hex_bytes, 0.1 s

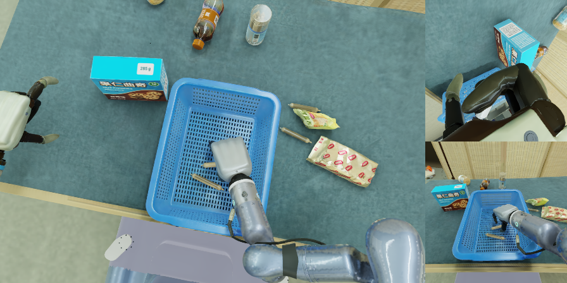R 34 789 120, -49 86 -12, -25 0 97, 42, tips -31 96 116, -48 130 135, -43 83 84, -52 90 63, -65 85 49. L -321 624 209, 60 72 34, 14 -52 84, 106, tips 14 67 141, 28 160 148, 27 82 90, 50 87 92, 55 81 62. Camera 805, 3 97 22, 100 -3 0

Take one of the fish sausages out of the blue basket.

7FB7FE8078008008009BE800800800800800800800800800800800800800800800800800800800800800000800800800800800800800800800800800800800800800
